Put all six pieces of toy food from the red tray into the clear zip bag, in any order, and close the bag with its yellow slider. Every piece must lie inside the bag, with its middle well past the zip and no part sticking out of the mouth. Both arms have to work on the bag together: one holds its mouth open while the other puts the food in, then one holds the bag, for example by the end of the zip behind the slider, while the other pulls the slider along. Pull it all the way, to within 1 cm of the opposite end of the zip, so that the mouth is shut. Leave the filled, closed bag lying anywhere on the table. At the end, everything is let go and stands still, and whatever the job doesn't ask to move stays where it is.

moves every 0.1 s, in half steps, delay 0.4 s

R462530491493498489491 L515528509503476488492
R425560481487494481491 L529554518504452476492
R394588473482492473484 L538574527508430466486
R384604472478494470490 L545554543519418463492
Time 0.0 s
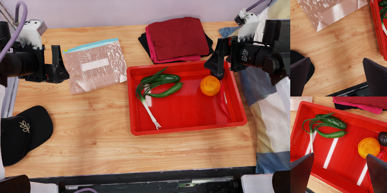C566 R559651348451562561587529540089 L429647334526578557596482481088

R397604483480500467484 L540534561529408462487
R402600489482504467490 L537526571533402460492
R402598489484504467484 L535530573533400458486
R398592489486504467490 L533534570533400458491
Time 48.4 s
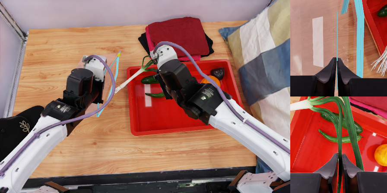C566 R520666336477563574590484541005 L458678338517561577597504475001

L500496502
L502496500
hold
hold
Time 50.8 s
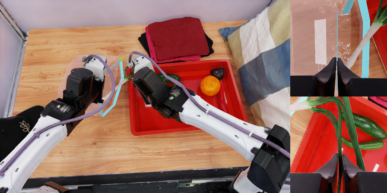C566 R502681337475568569587484547005 L458678338517561577597504475001

R454498527508492507496
R454500531503486508496
R453498537501478508496
R453496541501472508496
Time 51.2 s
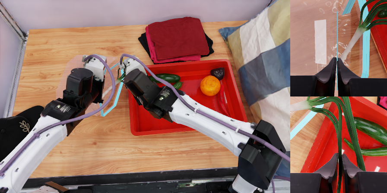C566 R496684338473568569586484549005 L458678338516561577597505476001

R453494545502470506496
R455494547502472506496
R451490545502474506496
R451488543502476506496
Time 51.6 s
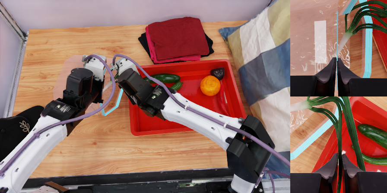C566 R489687340466569564581487557005 L458678338516561578597505476001

R466482534504482506496
R470480530504484506496
R474480528504486506496
R472480530504486506496
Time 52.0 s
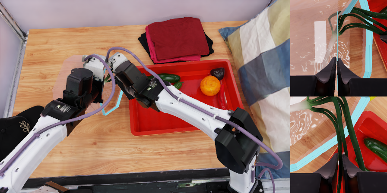C566 R484689345460570559575488565005 L458678338516561578597505476001

R478482527504490504496
R480484525504490504496
R478484523504492506496 L504500498
R478484523504492506496 L504500498
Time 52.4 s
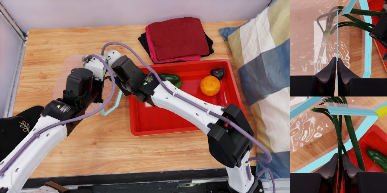C566 R480689348456570556571489569005 L457678338515561578597506477001

R480482523502492504496
R480480525502492504496
R486482523502492504496
R495486518502494502496
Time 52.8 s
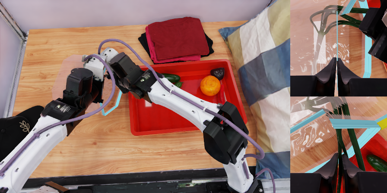C566 R477689350454570555569490571005 L458678338517561578597505475001

R501488512
R499486512
R499484512504496502496
R499484512504498504496
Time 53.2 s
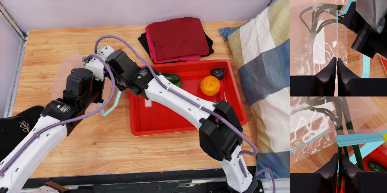C566 R474689352452570553568491573005 L458678338517561577597504475001

R499486512
R499488510
R497488508 L496502500
R498488506 L496502500
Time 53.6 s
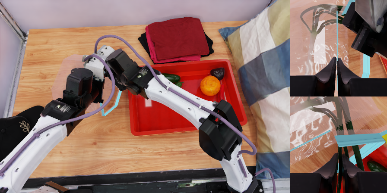C566 R475689352451570552567491574005 L458678338517561578597504475001

R498490506 L498504500
R498492504
R498492504
R498492504
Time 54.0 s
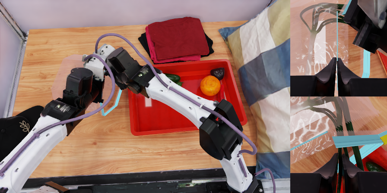C566 R475688352451570552566491574005 L458678338517561578597504475001

R498492504
R500494504
R500494502
R500494502
R500496500
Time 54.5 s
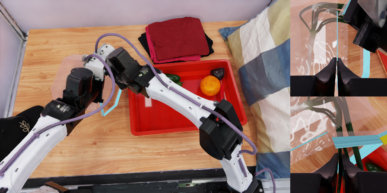C566 R475688353451569553567491574005 L458677338517561578597504475001

hold
hold
hold
hold
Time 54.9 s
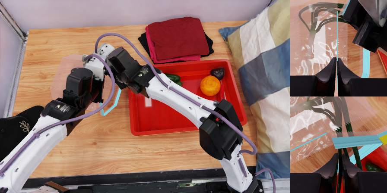C566 R474688353450569553567491574005 L458677338517561578597505476001

R500498500500500500536
R500498500500500500536
R502498498500498500530
R504500496
R504502496
R506502496
R506502496
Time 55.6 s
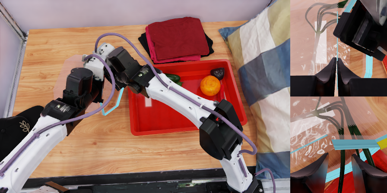C566 R474687353449568554567491574040 L458677338517561578597505476002

R506502496
R506502496
R504502496
R506502496
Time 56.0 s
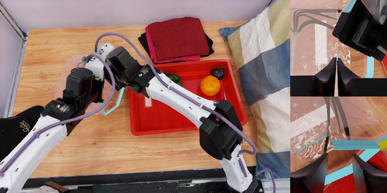C566 R474687353449568554567491574040 L458677338517561578597505476001

R506502496
R504502496
R504504496
R502506496
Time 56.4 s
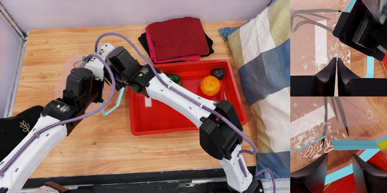C566 R474687353449568553566491574040 L458677338517561578597505476001

R502506498
R502506498
R500506498
R500506498
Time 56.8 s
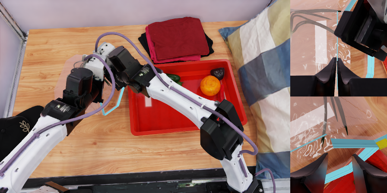C566 R474687353450568553566491574040 L458677338517561578597505476001

R500506498
R500506498
hold
R521486489
R542470479
R562456472
R568440476
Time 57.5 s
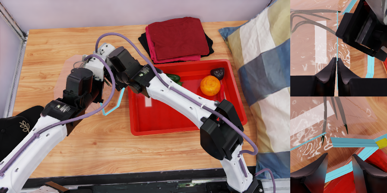C566 R475687353450569553566491574040 L458678338517561578597505476001

R581448485502492498500 L490484499
R589468490499484492500 L480470501502502502499
R612502500491468481512 L474456500
R632528503486454473512 L468438500502504502499
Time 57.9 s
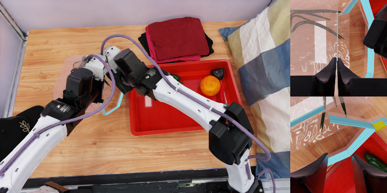C566 R485682348451569553567491574040 L458678338517561578597505476002

R646540504482444467516 L466420502506506500499
R648544500482438465508 L468410502508508499499
R645540492480432467513 L470412498508508499499
R639532489480428469508 L472418496506508498499
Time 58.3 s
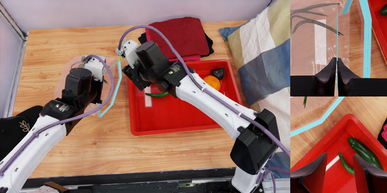C566 R500677350451572549560488579051 L455678338515563576597506476002

R635526493480428471513 L482436495504508500499
R634532499480428471508 L490452495504508500499
R637550493474428468513 L496464494504506498499
R641558489470428468508 L498468496504506498499
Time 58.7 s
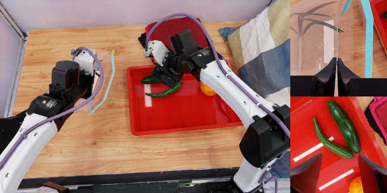C566 R530681354456585530535486593067 L450668339516562577597506475001

R643554490470428468513 L510478499506504500499
R647548490470430468509 L522492499508504505499
R601538485476446476506 L534506502509502509499
R554530478479462485500 L542518505511502513499
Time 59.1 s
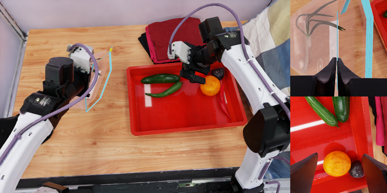C566 R551684357463592515510487599081 L450667338517563576596506473001

R514524473482476493500 L542532507511500513499
R491520479484484497500 L535538510511496515499
R491520485486490497500 L531542516509494515499
R491520487488494497500 L533546518509494515499
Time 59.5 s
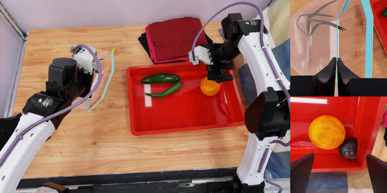C566 R570687360473596502486494599088 L454668338518562576595509470001

R493518489490496497500 L521532515507494511499
R497514492492498499500 L509518513508492507499
R500508496 L499504512506492502499
L497500512506494500499
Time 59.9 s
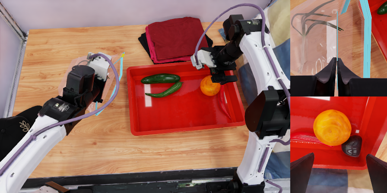C566 R569688358474597498480497598088 L460674338515562577593517468001

L499504508504496500499
L500504506
L500506504
L500508502
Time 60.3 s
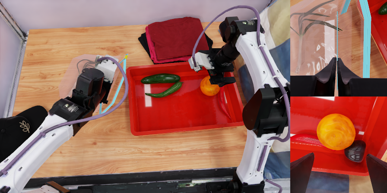C566 R569690357475597493478501598088 L461676338513560579593520470002

L502508500
L502506498
hold
hold
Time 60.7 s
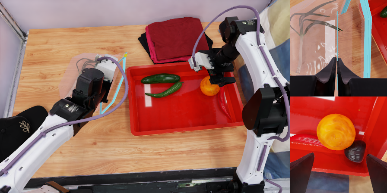C566 R569690357475597493478501598088 L461676339511559580594521471002

hold
hold
R496528494
R493554487
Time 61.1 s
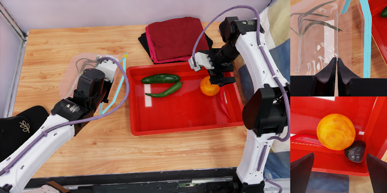C566 R569690357475597494478501598088 L461676339511559580594520472002

R493560484
R493552489
R490534503512502501500
R490528503512502501500
R488524503510502501500
R490518505510502501500
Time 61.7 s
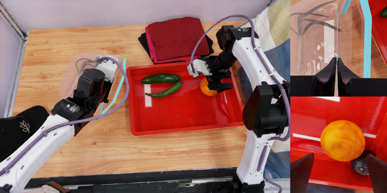C566 R569700353475596489478506597088 L461676339511559580594520472002

R490514503508502501500
R492514499506502500500
R492508497
R492508497
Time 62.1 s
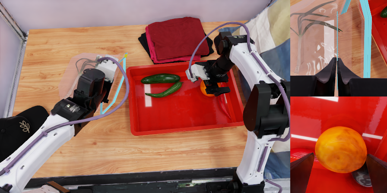C566 R568707354475596492478503598088 L461676339511559580594520472002

R492510495
R492514493
R493512491
R492508493
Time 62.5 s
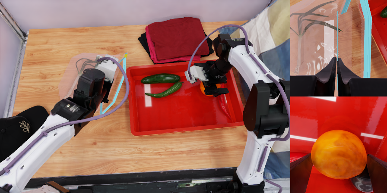C566 R568709355475597493479501598088 L461676339511559580594520472002

R492502493
R493502491
R493502491
R493502489
